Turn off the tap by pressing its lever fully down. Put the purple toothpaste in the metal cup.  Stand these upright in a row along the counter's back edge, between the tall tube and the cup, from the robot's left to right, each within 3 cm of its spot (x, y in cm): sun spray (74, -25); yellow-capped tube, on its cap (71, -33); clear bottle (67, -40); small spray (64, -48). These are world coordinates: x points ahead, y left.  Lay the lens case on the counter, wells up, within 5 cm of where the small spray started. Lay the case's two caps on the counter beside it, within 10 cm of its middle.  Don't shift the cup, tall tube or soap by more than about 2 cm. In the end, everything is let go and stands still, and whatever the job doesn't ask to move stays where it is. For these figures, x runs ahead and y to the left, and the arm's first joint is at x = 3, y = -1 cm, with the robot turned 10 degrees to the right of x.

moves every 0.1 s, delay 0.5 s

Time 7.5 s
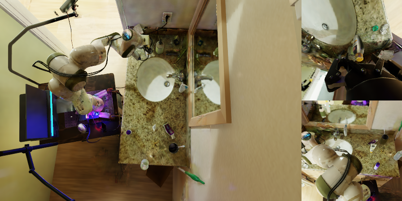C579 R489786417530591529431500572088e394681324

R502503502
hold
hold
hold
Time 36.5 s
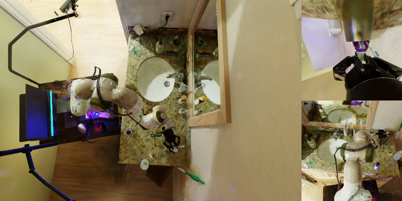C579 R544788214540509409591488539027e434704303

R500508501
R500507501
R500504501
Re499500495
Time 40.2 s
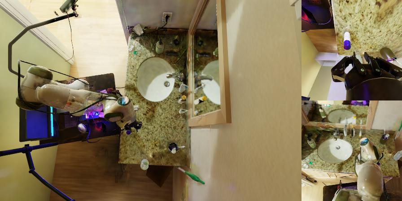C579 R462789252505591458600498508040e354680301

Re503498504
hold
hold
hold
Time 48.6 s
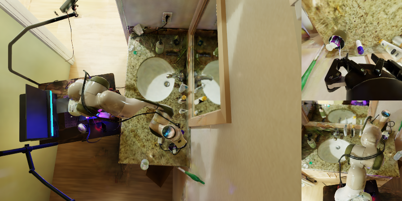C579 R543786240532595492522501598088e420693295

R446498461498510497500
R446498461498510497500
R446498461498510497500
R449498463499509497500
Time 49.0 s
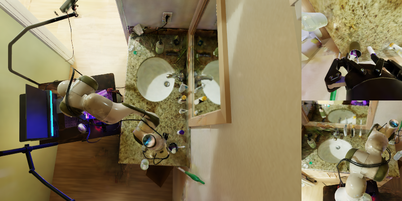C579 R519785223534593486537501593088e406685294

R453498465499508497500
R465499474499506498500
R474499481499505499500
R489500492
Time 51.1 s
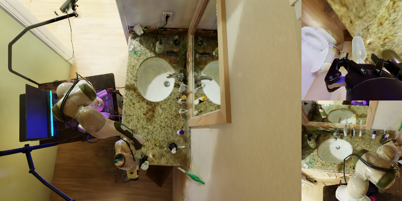C579 R486801188534590473560501580088e405687286

hold
hold
hold
R500501500500500499460
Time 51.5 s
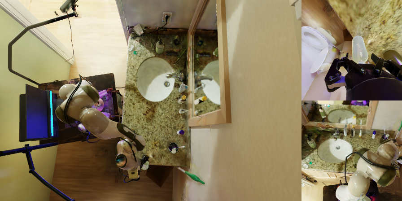C579 R487804187535590473560501580088e408688284

R501502500500500499460
R500501499500500500460
R501501500500500500460
R501500500500500500460
R500500500500500500460
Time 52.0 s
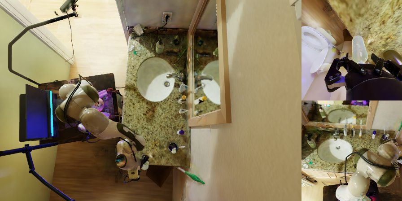C579 R487804187535590474560500580084e407688284

R500500500500500500460
R498486505500500500460
R495471510
R511469530500496500490
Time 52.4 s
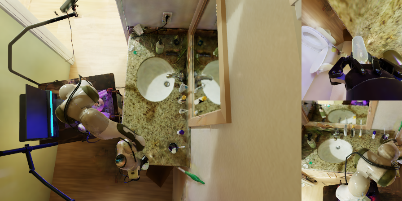C579 R487804187535590474560500580059e407688284

R528480546500492500490
R544497554500492500490
R545499551499492500490
R542497549499491500490
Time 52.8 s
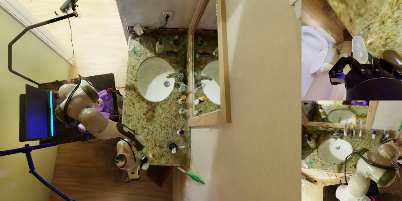C579 R487800189535590473560501580058e406687286

R543495550500491499490
R545496552500492499490
R545497550500492499490
R545498550500492500490
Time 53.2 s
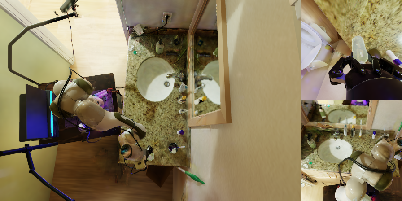C579 R500796208537590478550500586058e402684291

R545497550500491500490
R545496550499491500490
R545496550500491499490
R542498546500492500490
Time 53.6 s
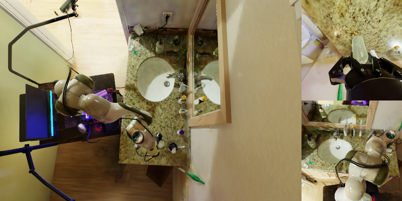C579 R520795233541590484536500593058e407685296

R541499542500493500490
R535504527500495500490
R531509516
R525514502
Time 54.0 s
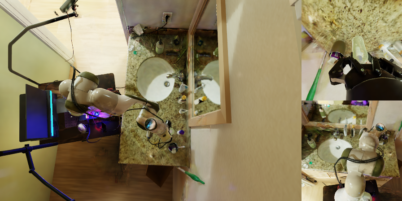C579 R539795256543590490523500597058e414688299

R524514500500499499490
R514507500
R505499498e503503504
R499494499e498498505
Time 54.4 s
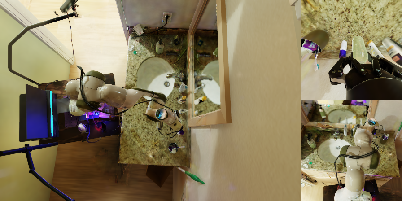C579 R553798269543590493515500599058e423694301

R500495501
R500497500
R500497498
R500497500
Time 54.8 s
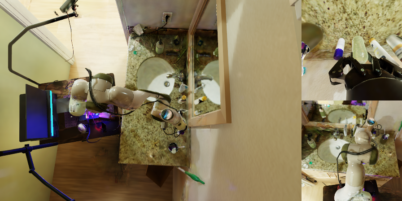C579 R559803269543590494514500599058e429699301

R500498501
hold
hold
hold
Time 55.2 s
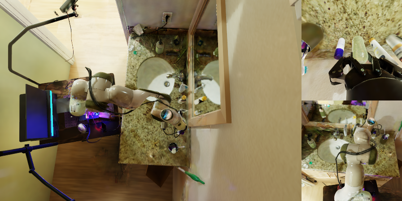C579 R559802269543590494514500599058e429699302

hold
R500502500
R500505500
R501507499
R502508499
R502507500
R502506500
R500500500
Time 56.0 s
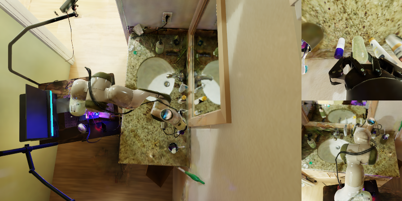C579 R559802269543590494514500599058e429698302

hold
hold
hold
R500500500500500500515
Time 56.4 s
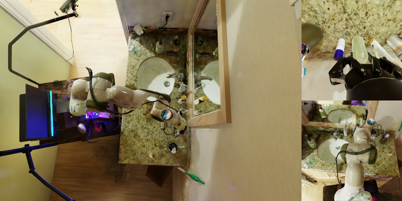C579 R559804269544590493514500599058e429699302

R500500500500500500515
R500499500500500500515
R499500500500500500508
R495494501
R492486501
R485472503
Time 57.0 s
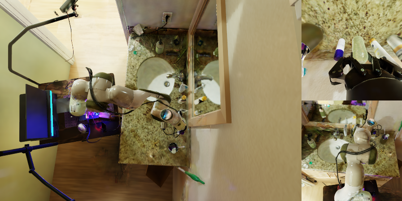C579 R559804269544590494514500599065e429699302

R480465504
R474472518499497501500
R470484532499494502500
R467500548499491503500
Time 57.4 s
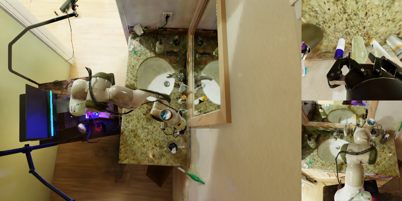C579 R558801269544589494514500599073e426697302

R466505553498490502500
R465507556498489502500
R464508556498490502500
R465507555499490503500
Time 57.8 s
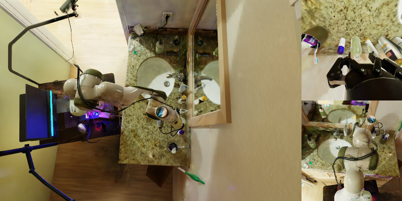C579 R548789277543590496509501600073e415689304

R466506555499489502500
R466506556499489502500
R466506556498489502500
R466507556498489503500
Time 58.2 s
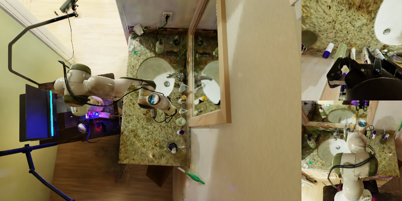C579 R534792300540592500492503600073e404683307

R466507555499489503500
R466507555499490503500
R466506555499490502500
R466506556498489502500
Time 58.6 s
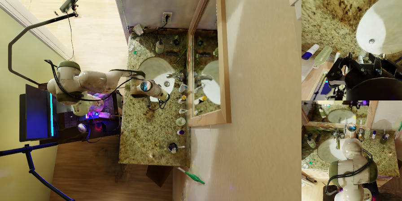C579 R519795325535593505475504597073e395680310

R466506555499489503500
R467506555499490503500
R467506556499490503500
R466507556498489503500
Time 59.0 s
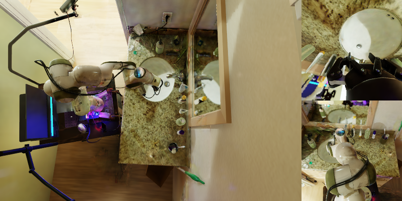C579 R507797346531595508461505592073e390679312

R467508556498489503500
R469507556499490503500
R469507556499489503500
R468507556498489503500
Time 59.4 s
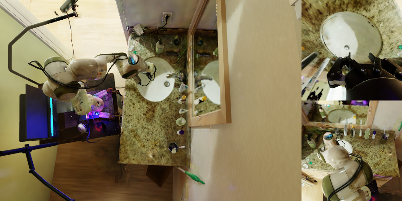C579 R490800373525596512444505583073e388679315

R468507557498489503500
R468507557499490503500
R469507557499490503500
R471507552498490502500
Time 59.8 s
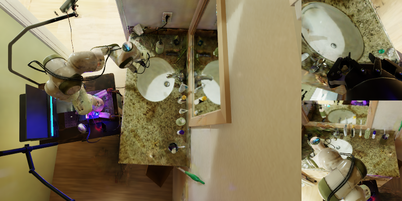C579 R477803394519597513432504573073e389680320

R473506549498491502500
R480505537499493502500
R486504528499495502500
R495502513
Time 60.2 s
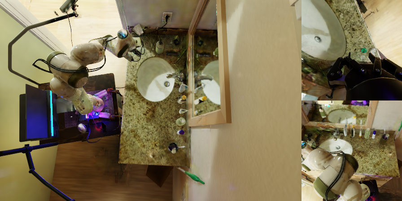C579 R461806421512598514419501558073e394683329

R499501504
R501500499
hold
hold
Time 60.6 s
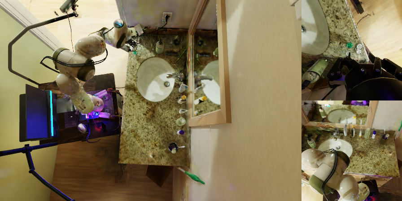C579 R451808437508599514413500549073e399686336

hold
R501512501500501499482
R502524503500502499482
R503535506500502500486
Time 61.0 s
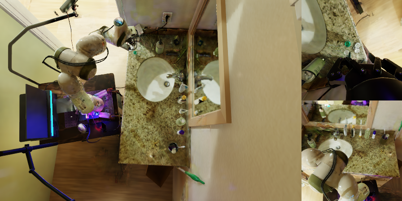C579 R451808438507599513412500548073e400687337

R504536507
R504525506
R502517505
R502510504
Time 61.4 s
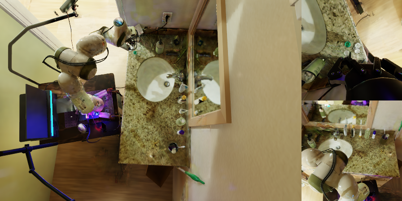C579 R451812438508599513413501549059e401689339

R503509503
R502506502
R501503501
hold
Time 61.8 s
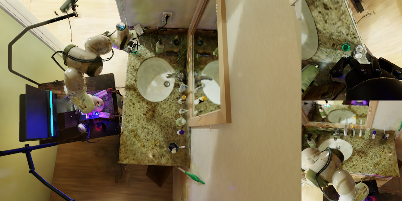C579 R452824440508599513413500550055e406694344

hold
hold
hold
R501502501
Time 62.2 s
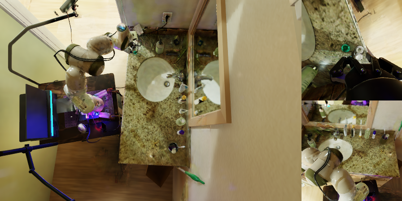C579 R452826441508599513413500550055e408695346

R501504501
R500506501
R500507501
R500506501
R501506500
R501506500
R500508500
R500500500
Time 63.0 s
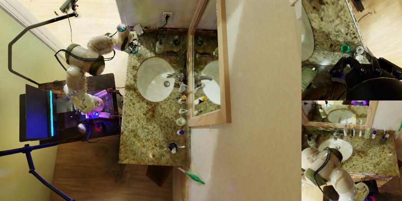C579 R452828441508599513413500550055e408696346

hold
hold
hold
R500499500500500500460
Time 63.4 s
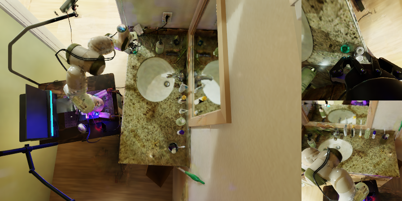C579 R452829441508599513413500550055e408696347

R500497500500500500460
R500498500500500500460
R499500499500500500460
R499500500500500500464
R499500500500500500464
R500485498500500500464
R501469496
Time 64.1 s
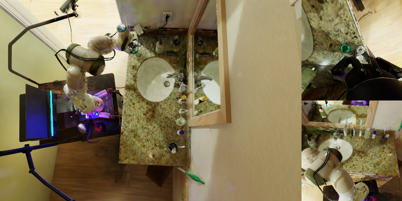C579 R453828441508599513413501550036e408696347

R507466473500501500490
R513477451500503501490
R519494434500504501490
R520498435501503500490
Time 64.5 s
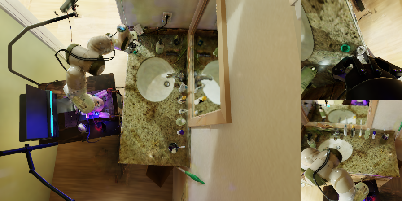C579 R453827441509599513414501550036e407694344

R518499436501503500490
R518499435501504500490
R516498434500506500490
R513498435500507499490
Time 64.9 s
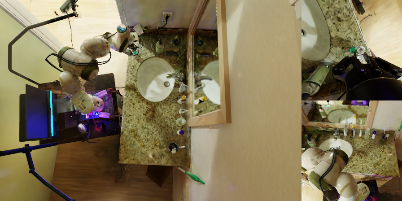C579 R458817424509599512416501554036e401687335

R510499433501509499490
R508499432501511500490
R504499432500513500490
R502499433500514499490
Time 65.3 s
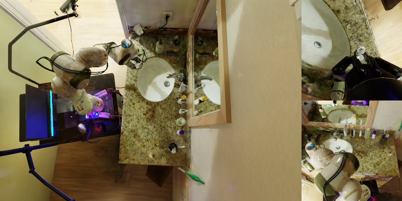C579 R466816396509599512420500560036e394682324

R497500432500516499490
R495500431500518500490
R493499432500519500490
R493499432500520499490
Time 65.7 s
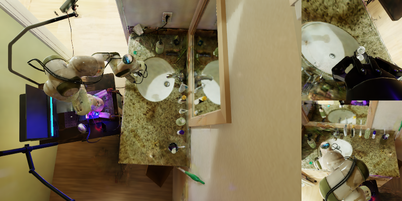C579 R470816367511599510432500573036e385679316

R491500431499520499490
R492500432499520500490
R492500432499520500490
R493500432500519500490
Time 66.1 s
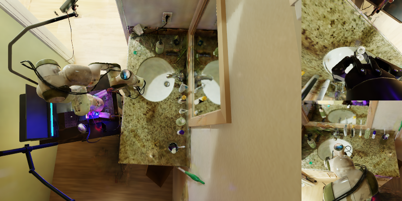C579 R468816338513599507454500589036e375677309

R492500431500519500490
R492500431499520500490
R492500431499520500490
R493501432499520500490
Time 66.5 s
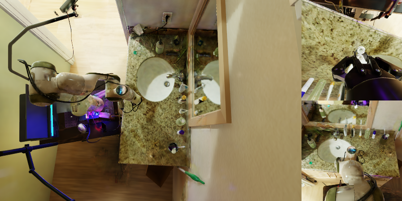C579 R465816309515599502484500599036e368678307

R494501432500519500490
R494501433499519500490
R496507446499516500490
R497513457499512500490
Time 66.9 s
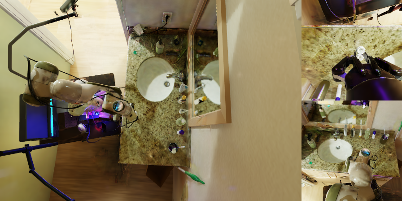C579 R461816280515599497515500599036e367678306

R499522478500506500490
R500526488
R502516498
R502505499
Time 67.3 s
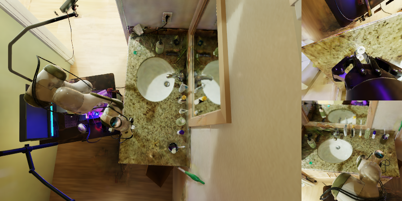C579 R458817253514599493542501591036e375678302

R501496499
hold
hold
hold
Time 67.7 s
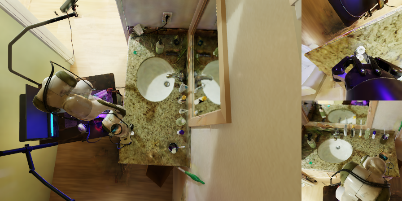C579 R457826247513599492546501589036e384679298

R500503500
R500505500
R501507499
R501507500
